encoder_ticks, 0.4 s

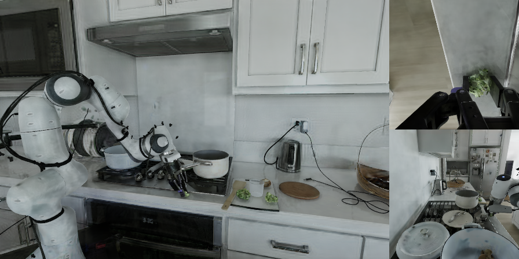R joints -48 -5 52 -143 -34 147 86, 509 -13 12, 21 -33 -92, 82 57 -2, 28. Camera 52 -815 476, 54 83 -16, 84 -55 -1
1504,1995,2637,420,1661,3726,3024,28

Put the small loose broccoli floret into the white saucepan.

1559,1922,2637,369,1744,3727,3016,28
